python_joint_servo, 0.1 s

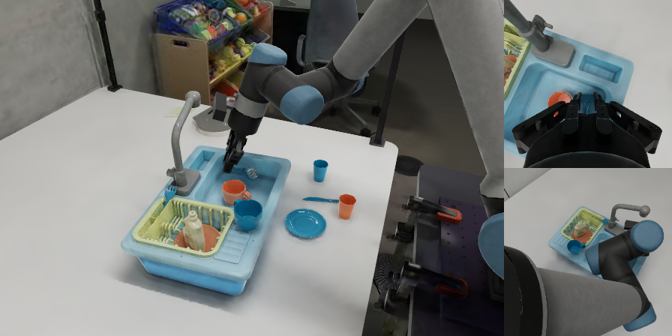R joints -210 -52 110 -159 -74 -55, 632 -134 109, 30 15 -94, 45 -90 0, 25. Camera 282 541 642, 31 -75 -59, -92 -39 0
arm.servo_j([-3.671, -0.911, 1.918, -2.771, -1.284, -0.962])
arm.gripper.move(0.025)

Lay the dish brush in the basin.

arm.servo_j([-3.671, -0.893, 1.922, -2.792, -1.283, -0.962])
arm.gripper.move(0.000)
